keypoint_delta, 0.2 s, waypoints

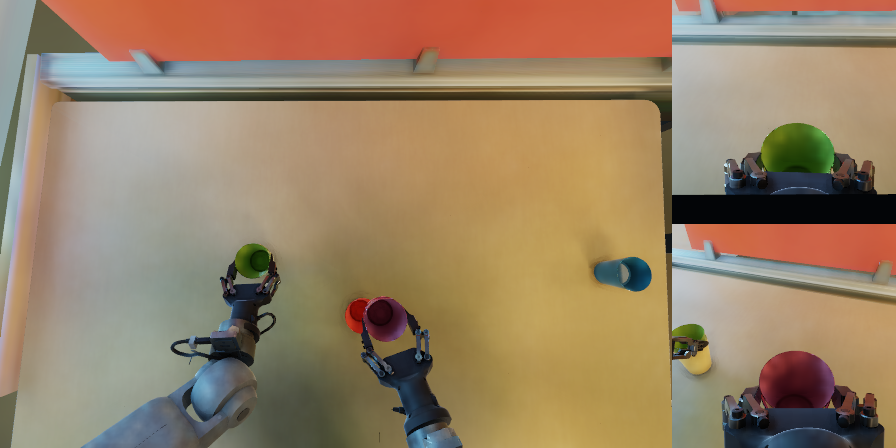R 82 617 -100, -25 65 72, 94 -1 33, 75. L -185 726 8, -4 64 77, 100 0 6, 75. Camera 808, -1 99 11, 100 1 0

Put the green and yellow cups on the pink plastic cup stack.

R488502494535501510458502485 L500500500460500497541500502
